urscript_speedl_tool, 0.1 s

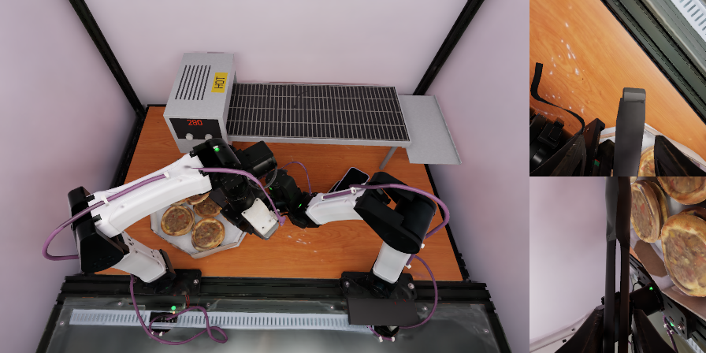R -114 715 320, -95 30 -4, 30 92 -27, 17. L -34 641 256, 26 95 -19, -67 4 -74, 43. Camera 851, -1 85 52, 100 2 0

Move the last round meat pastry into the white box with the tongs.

speedl(in_tool([0.004, 0.002, 0.004, -0.01, -0.01, 0.04]), a=5) # right
rq_move(223) # right
speedl(in_tool([-0.005, 0.010, 0.028, -0.05, -0.02, 0.00]), a=5) # left
rq_move(134) # left
